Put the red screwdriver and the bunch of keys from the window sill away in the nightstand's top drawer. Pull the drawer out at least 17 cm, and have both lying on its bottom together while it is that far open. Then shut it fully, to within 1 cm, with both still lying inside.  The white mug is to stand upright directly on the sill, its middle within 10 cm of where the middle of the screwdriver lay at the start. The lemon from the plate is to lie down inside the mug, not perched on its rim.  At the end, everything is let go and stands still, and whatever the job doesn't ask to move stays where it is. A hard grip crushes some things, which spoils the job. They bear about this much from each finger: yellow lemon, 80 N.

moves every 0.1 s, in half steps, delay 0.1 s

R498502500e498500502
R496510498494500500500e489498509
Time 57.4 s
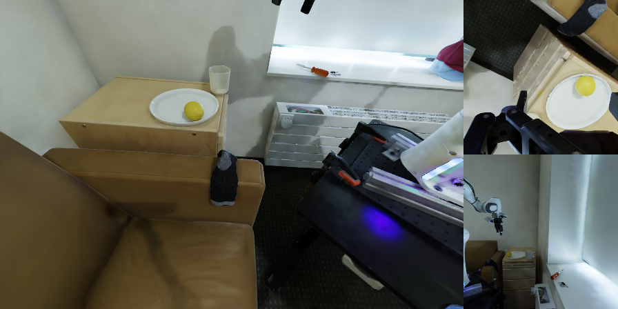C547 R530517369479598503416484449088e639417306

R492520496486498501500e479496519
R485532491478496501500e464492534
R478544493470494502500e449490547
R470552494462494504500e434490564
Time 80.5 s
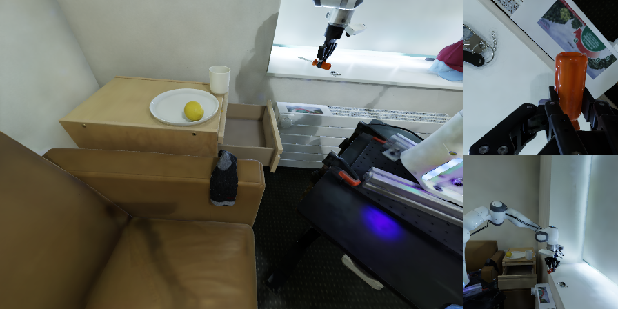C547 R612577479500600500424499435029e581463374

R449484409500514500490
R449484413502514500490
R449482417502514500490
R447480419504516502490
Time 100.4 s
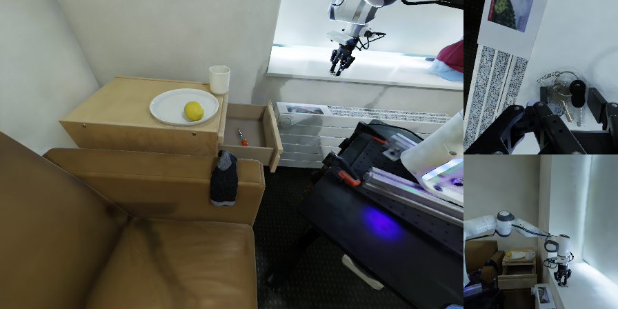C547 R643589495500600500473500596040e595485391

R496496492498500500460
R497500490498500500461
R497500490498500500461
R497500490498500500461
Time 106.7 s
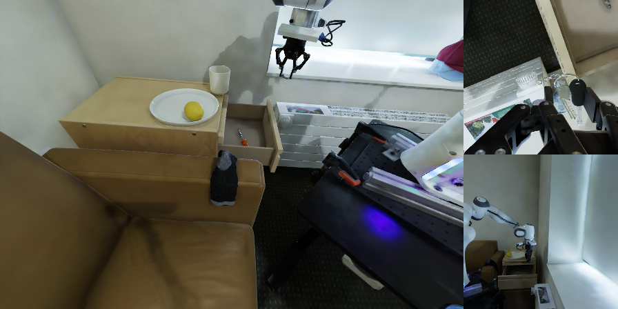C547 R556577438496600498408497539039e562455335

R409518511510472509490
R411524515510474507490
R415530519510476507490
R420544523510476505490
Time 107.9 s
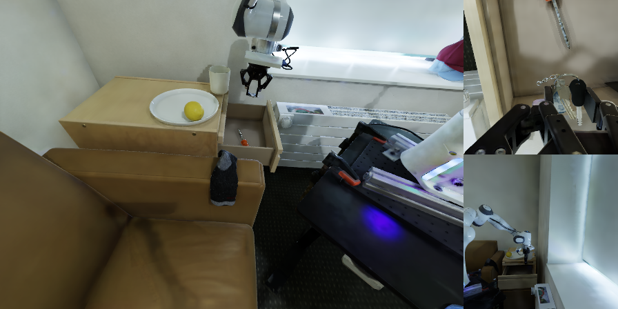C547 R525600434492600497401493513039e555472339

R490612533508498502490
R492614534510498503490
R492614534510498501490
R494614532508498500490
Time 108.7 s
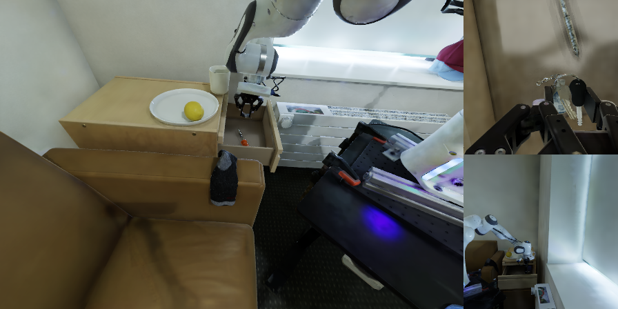C547 R521626434493600497401493512039e553490345

R504562526508500502490
R507558524508500502490
R509554525506502502490
R511548525506502502490
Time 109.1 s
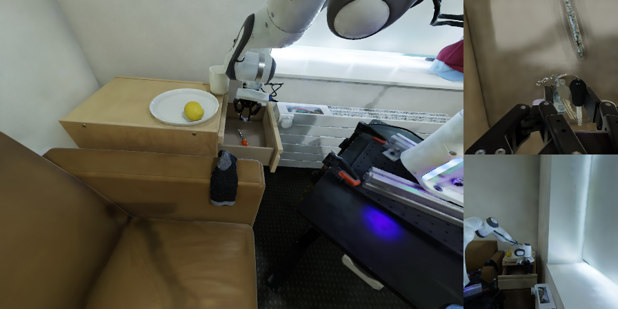C547 R521633435492600497401493511039e553496347

R511544525506502502490
R511542523508502502490
R511540521508502502490
R511540521506502502490e509528521
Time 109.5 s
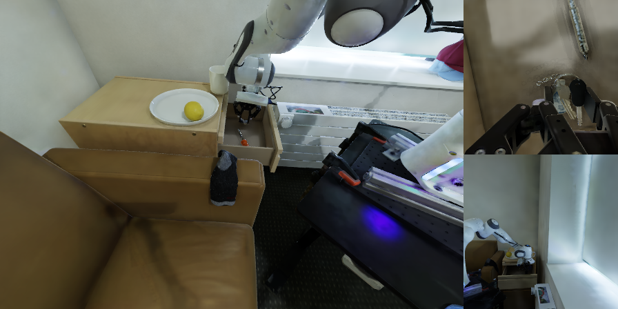C547 R521636435492600497401492511039e554499349

R513534521506502500490e509524519
R515528521506502500490
R517524521506502500490
R517522519506500498490
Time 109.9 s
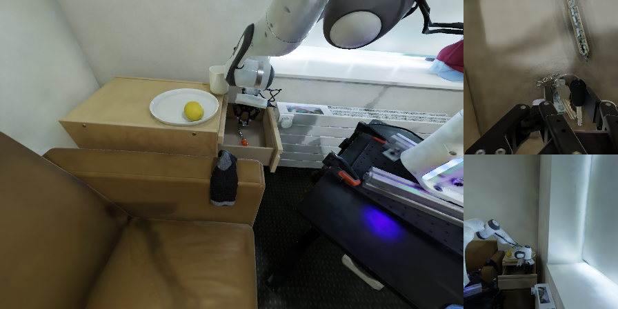C547 R520638436491600498401491512039e554500350

R517520519506500498490
R517520517506500498490
R517520515
R511514511
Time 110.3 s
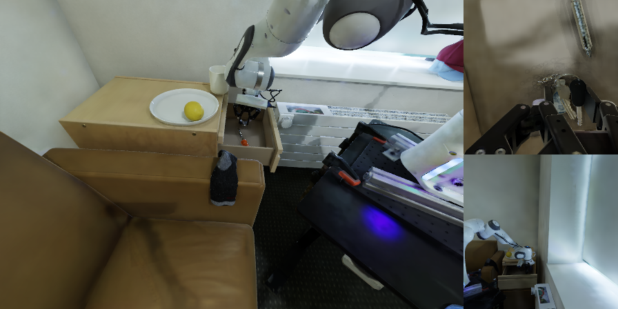C547 R521639437491600500401491513039e555501350

R506508506
hold
R496498500
R498496500
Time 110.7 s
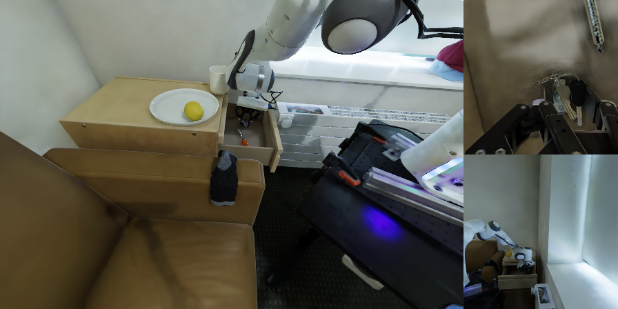C547 R522641438492600500401492512039e555502351

hold
hold
hold
hold
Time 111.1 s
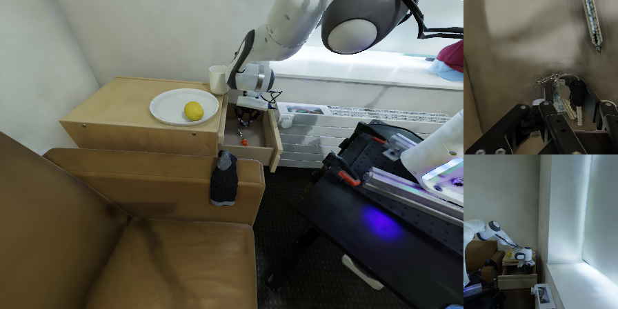C547 R522641438491600500401491512039e555502351

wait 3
R500498498500500500518
R500498498500500500518
R500498498500500500518
R500498498500500500512
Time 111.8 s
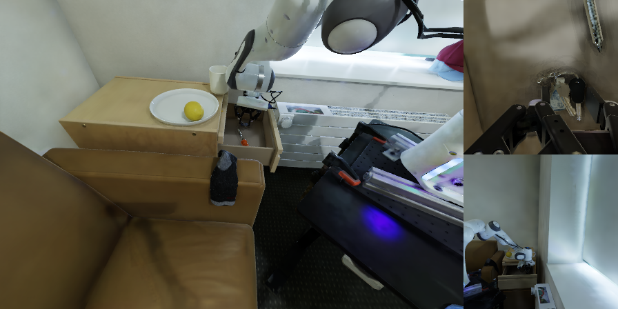C547 R522641438491600500401491512055e555502351

R500498498
R500498498
R500498498
R500498498
R500498498
R500498498
R500498498
R500498496
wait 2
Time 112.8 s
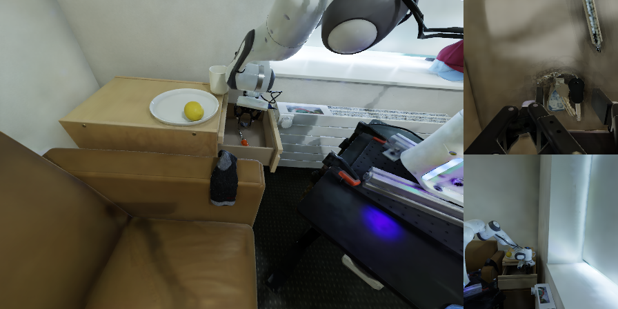C547 R522641438491600500401491511057e555502351

hold
R504498500
hold
hold
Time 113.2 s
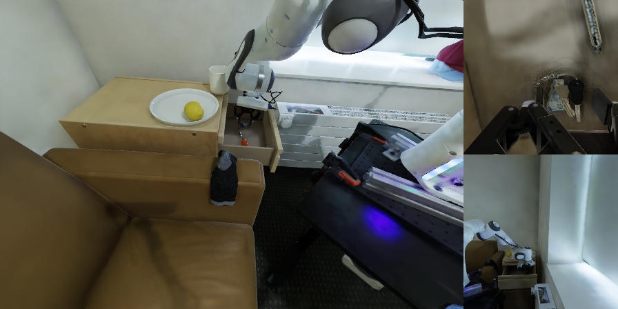C547 R522640438491600500401491512057e555502351

hold
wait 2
R500470500
R502442500
R504416498
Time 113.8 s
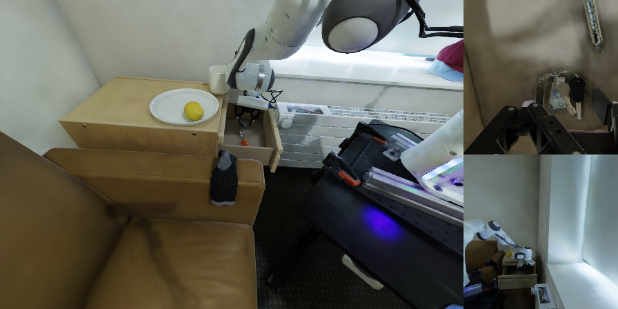C547 R522638439492600501401492511057e555499350

R506402492
R515396487
R523398483494500500500
R529400482492500500500
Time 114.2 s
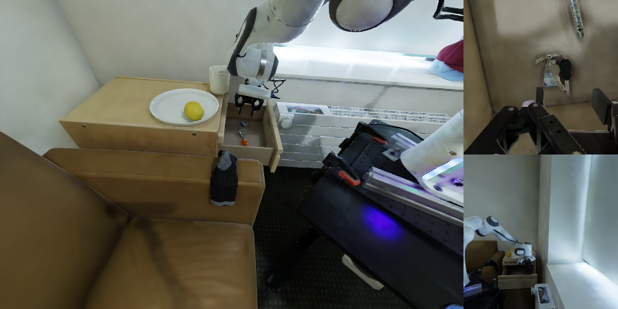C547 R523624440490599503401490512057e554490347

R531400482492500498500
R537404480494498498500
R541406476494498498500
R558426465494496500500
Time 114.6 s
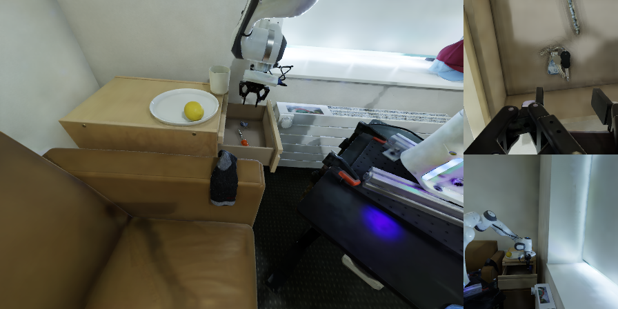C547 R527610439490600503401490512057e554478343

R571442456496496502500
R581466449496494502500
R583480449498494504500
R583488453500494506500
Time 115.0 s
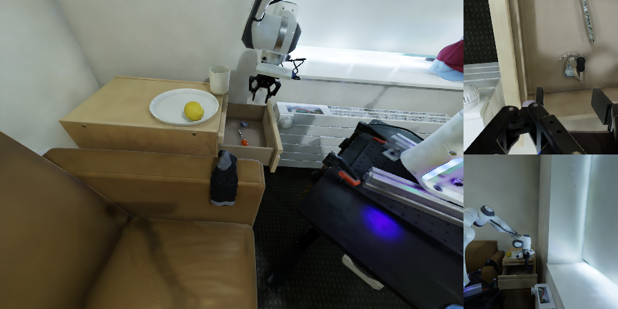C547 R539605433490600500401490510057e556469340

R581490455502494508500
R577490456504494508500
R573490458504496508500
R571488458504496508500
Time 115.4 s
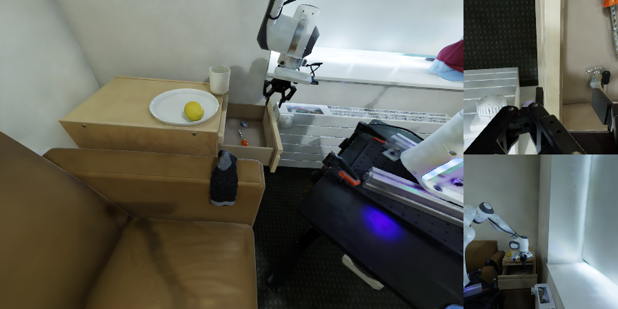C547 R554606425488599500401488507057e559463339

R568488460504496508500
R566492464503494510500
R566496468503494510500
R545520481503496514500
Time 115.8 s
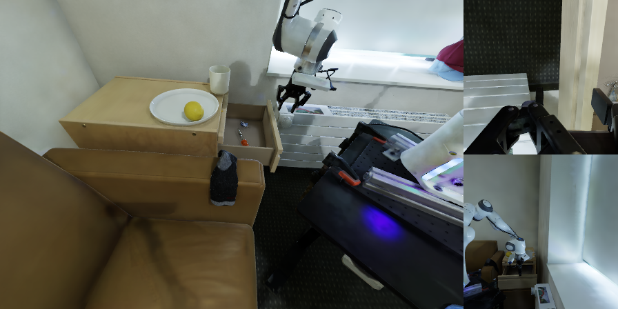C547 R566607417485599499401486504057e561459340

R526544494505498518500
R504566508505500520500
R489580519503500520500
R472568528503500518500
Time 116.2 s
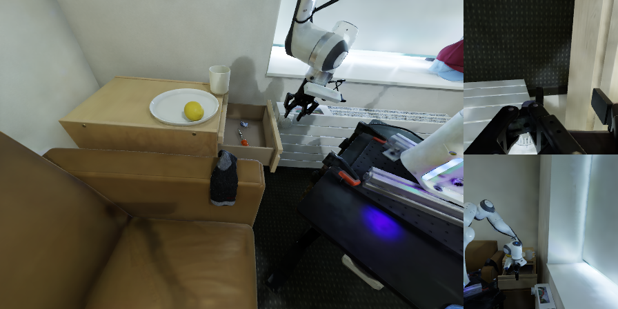C547 R571614411476597500403476503057e562459344

R456554537503500518500
R445536541503500516500
R440524538503500514500
R440518536503500514500
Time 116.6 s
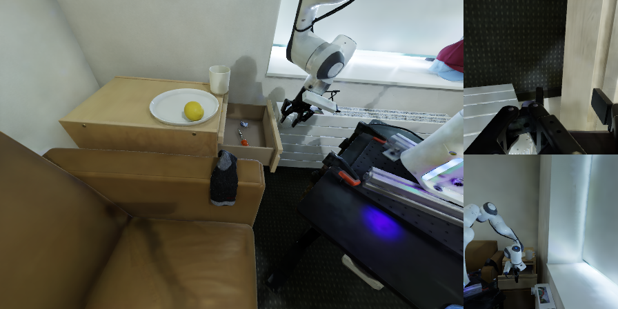C547 R565619412469595500405469503057e562463348

R442516537503500514500
R434516536503500516500
R420518537503500520500
R396518538503500524500
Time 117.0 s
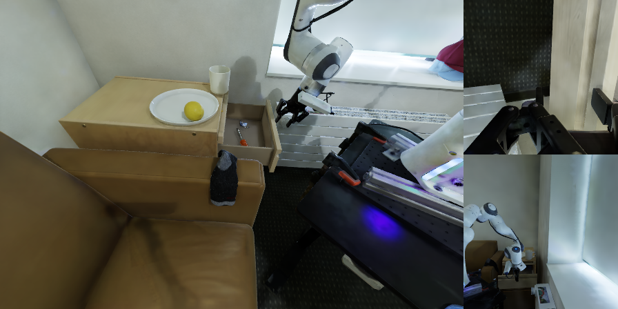C547 R560619412464593501407463503057e561464348

R380520537500500526500
R370520538500500526500
R368518538502500528500
R368518538502502528500e496540530
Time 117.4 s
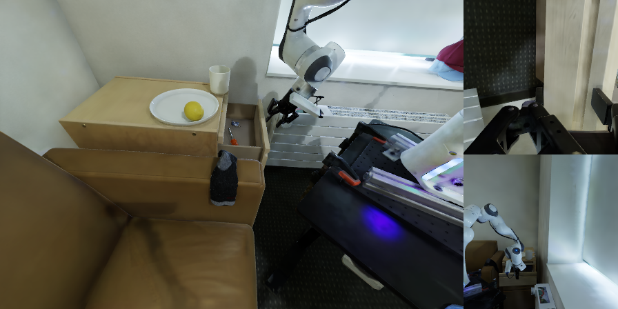C547 R546620412454589501411454503057e561465349

R371518538502502528500
R371518538500500528500
R373518539500500528500
R373516539501500522500
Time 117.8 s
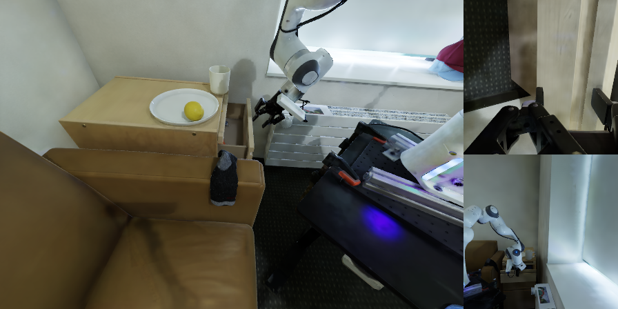C547 R530621413444583501417444503057e560468350

R380516537501500514500
R404514536501502510500
R412514535500504506500
R424514534500506504500
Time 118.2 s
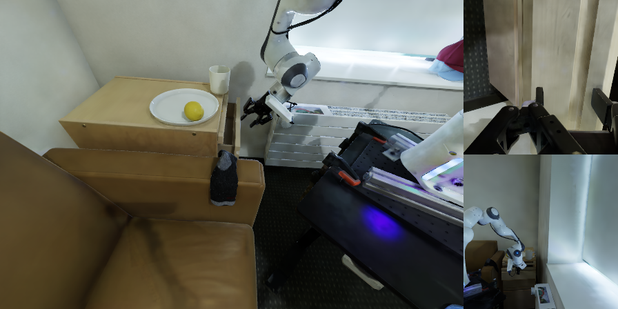C547 R519621414439579501421439501057e559471350

R430514534
R434514532
R446514531
R450514529
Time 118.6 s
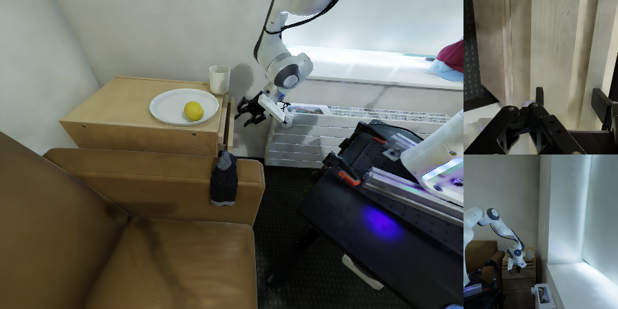C547 R512621414438579501421438501057e559473350

R454514527
R456514527
R460514526
R460514526
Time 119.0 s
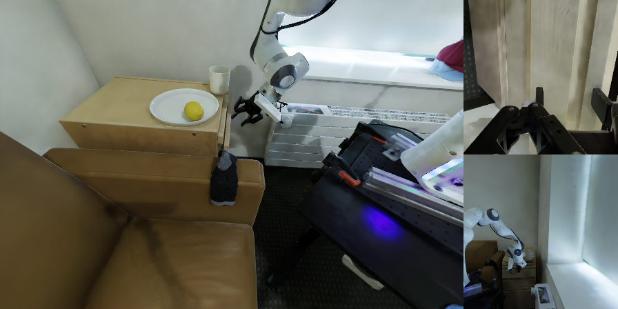C547 R509621415438578501422438501057e558473350

R458514526
R460514526
R465514524
R469514524
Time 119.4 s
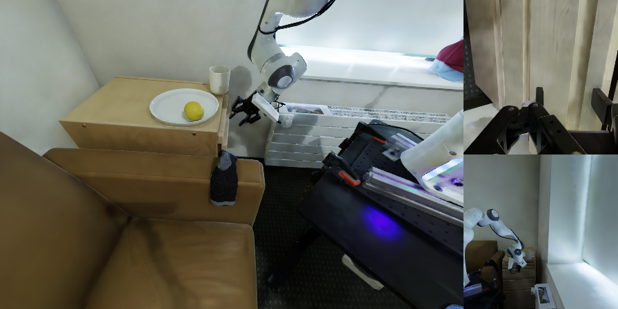C547 R507621415438578501422438501057e558474349

R473514524
R475514523
R477514523
R477514521
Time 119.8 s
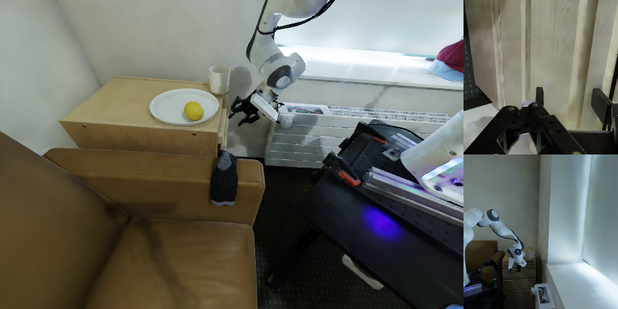C547 R506622416438579502421438502057e557475349

R477508517
R481504513
R488498507
R494496504
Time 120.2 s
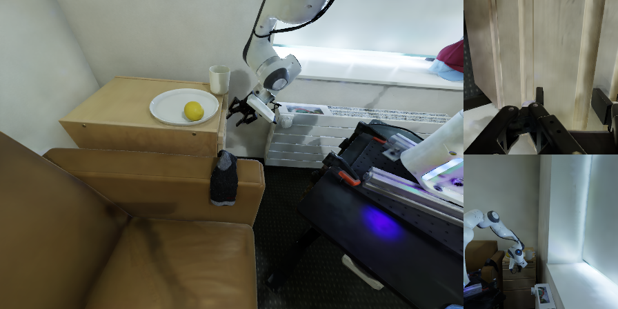C547 R504624418439579502421439503057e557478350

R496494502
R496494500
R496494498
R496492498
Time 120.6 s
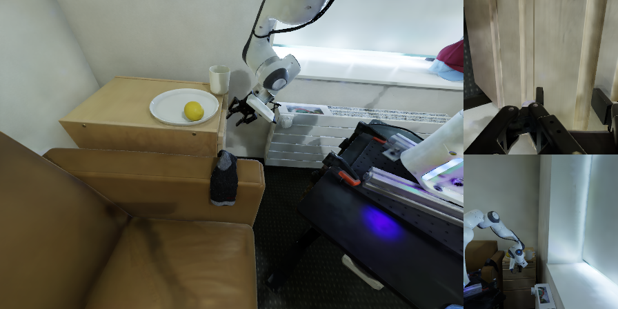C547 R504624418439579502421439503057e557478350

R496492498
R496494498
R496494498
R496494498
R496494498
R524486497500498500532
R550478495500498500532
R563454488502496498529
R572432476504492494519
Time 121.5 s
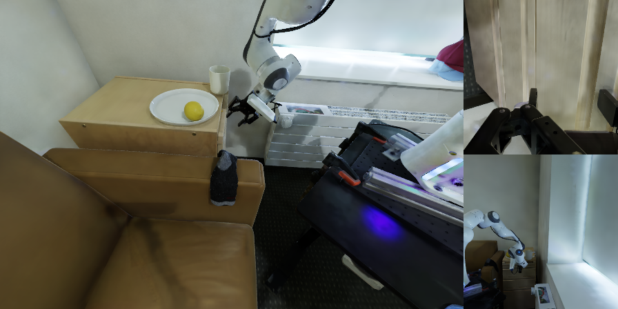C547 R506623419439579503421439503078e558476350

R562412462509488488510
R553402451509484485500
R543398442511484481500
R542400438511484477500
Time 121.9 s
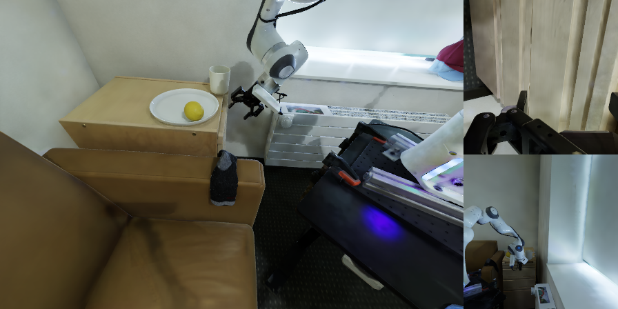C547 R507610418441581503419442495088e560466347

R544404438511486477500
R546406441511488477500
R547408443509488477500
R547410445509488477500
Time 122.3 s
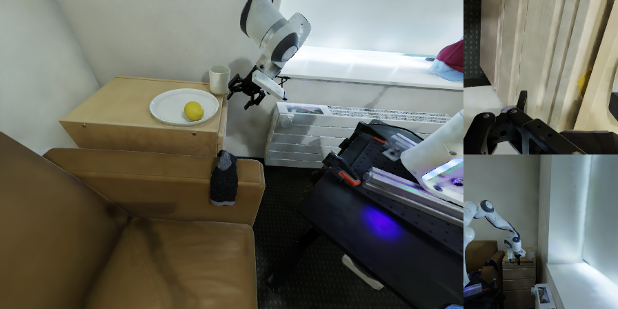C547 R506596412449586505415450485088e564454338

R541412442509488477500
R536414440509488479500
R524424435509486477500
R514432433509486477500
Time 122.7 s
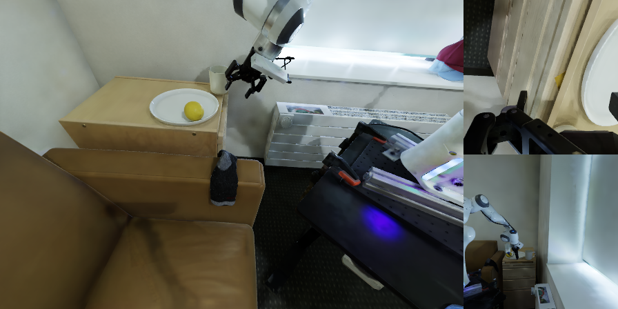C547 R504582406457590507412460475088e568445330

R502446432512486475500
R492460431512486475500
R482478435512488475500
R478492439512488475500
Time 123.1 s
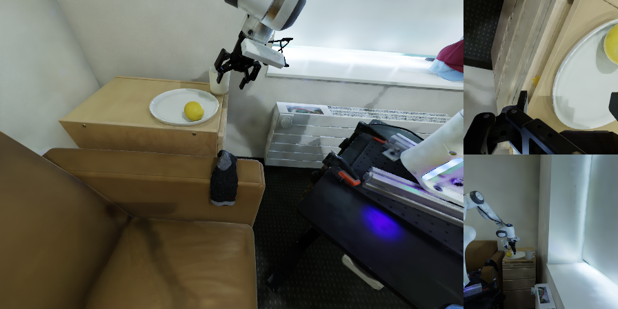C547 R496573397465593509411470466088e571440321

R469502448511490477500
R462510458513490477500
R456518465514490475500
R452522467514488475500
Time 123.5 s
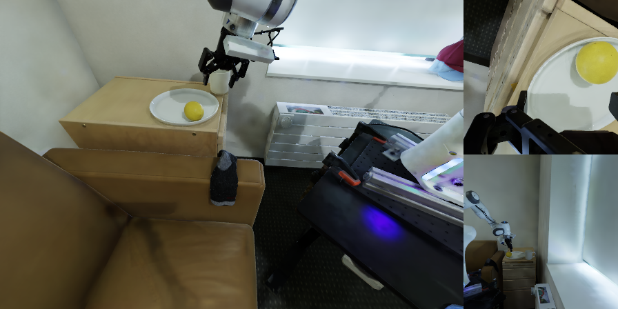C547 R487570387472595512412479458088e570442313

R473524484511492479500
R477522489511494479500
R483520491509494479500
R483516491509494481500
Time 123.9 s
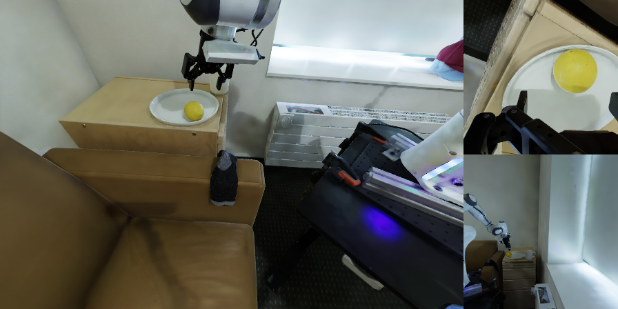C547 R478571382478596516413487453088e566447307

R492514496507496484500
R498516498507496484500
R502516498505498484500
R502514498505498484500
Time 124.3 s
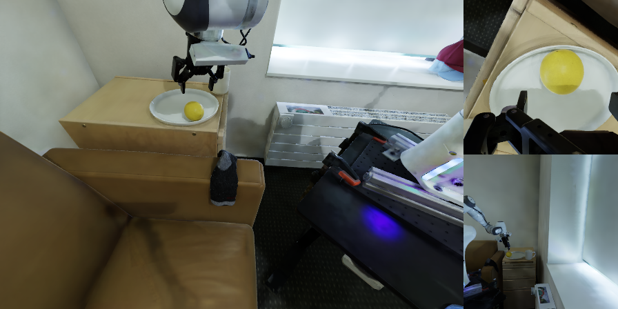C547 R473571380480596518414491450088e564451304

R504512498505498486500
R506512498505498486500
R510512499505498486500
R510512501505498486500
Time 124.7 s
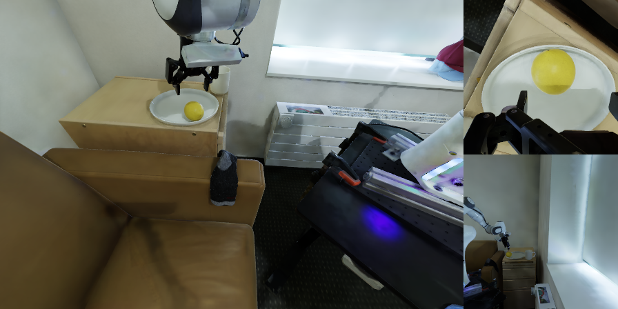C547 R470571378482597518414493449088e563453303

R510510501505498486500
R514510503505500488500
R520510505505500488500
R524512505503502488500
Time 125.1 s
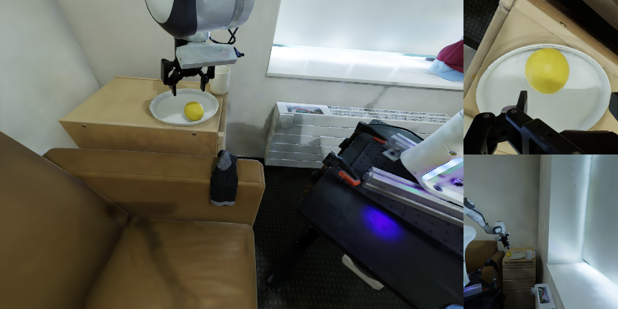C547 R468571377483597519415495448088e562455302

R528512508503502488500
R528510508503502490500
R528510508503502490500
R524508505502500492500
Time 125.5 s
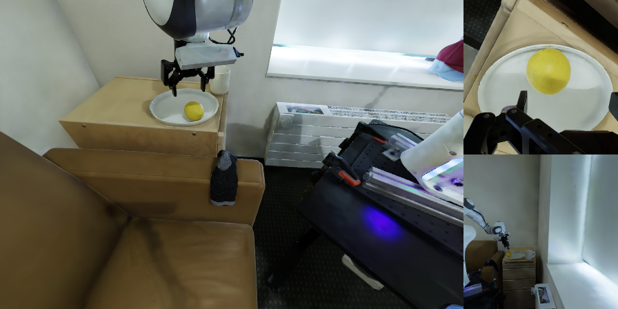C547 R469572378485597520415498448088e561456301

R518506501
R512504501
R508502498
R506500498
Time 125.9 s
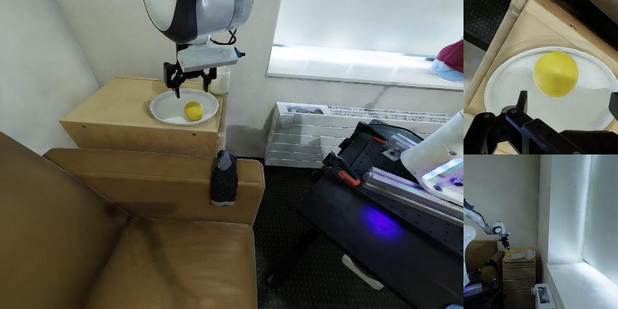C547 R470573378488597521415500448088e561457300

R504498498
R502498498
hold
hold
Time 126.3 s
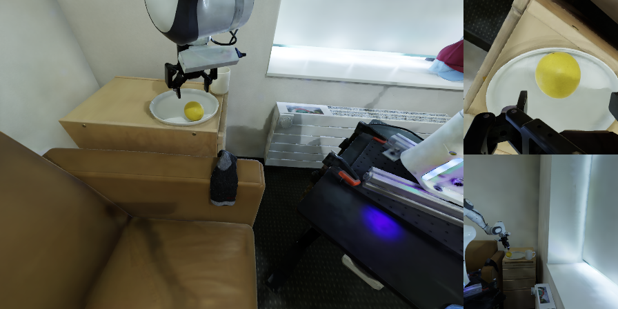C547 R471573378488597521415501448088e560458300

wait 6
R496526506e489514509
R493586520e466552526
R490618527e456572535
R488604531e458570532
R482572531
R475540523
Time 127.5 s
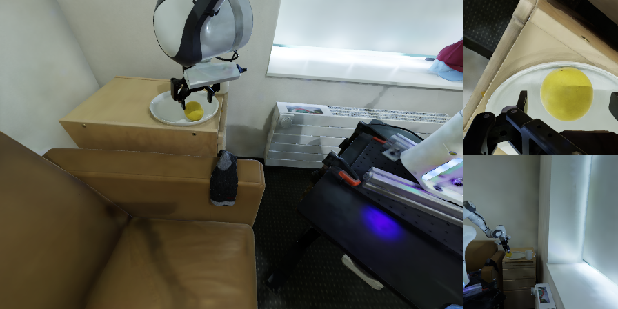C547 R474585380490597520414502449088e558462303

R471520514502498504500
R471514510502498506500
R479516513
R489516511
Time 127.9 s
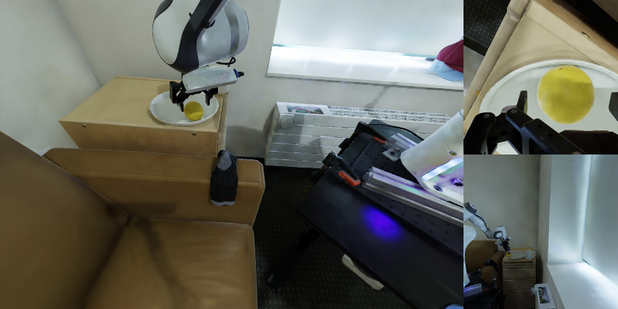C547 R470586381488597520414500449088e556465303

R498512508
R500506504
hold
R500496496
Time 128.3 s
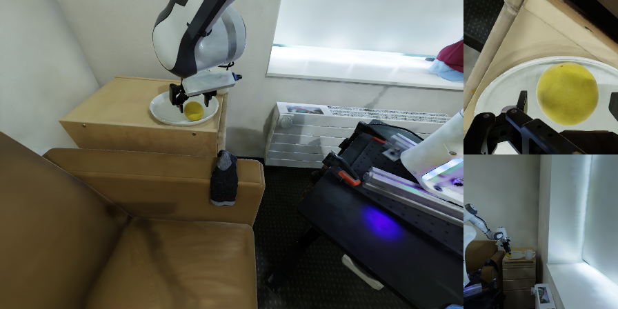C547 R470588382487597521414500448088e555467304

R500496496
R502496496
R504496498
R504496498
R504496498
R504496498
R504496498
R504496498498500500460
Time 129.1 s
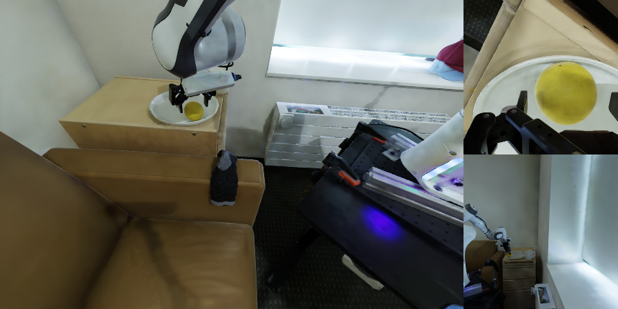C547 R469588382487597521414500448088e555467304

R504496498498500500460
R504496498498500500460
R504496498498500500460
R504498498498500498460
